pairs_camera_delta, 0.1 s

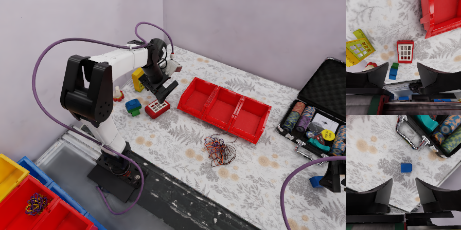R 519 213 604, -2 9 100, 100 0 2, 68. L -73 -90 800, 20 35 91, 65 65 -39, 90. Camera 706, 0 -58 -81

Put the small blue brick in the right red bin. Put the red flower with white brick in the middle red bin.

R: position x=+6 y=+0 z=-1 rotation rx=-0.5 ry=+2.1 rz=+1.5 grip=-1 | L: position x=+9 y=+4 z=+9 rotation rx=-1.5 ry=+1.8 rz=-2.6 grip=+1
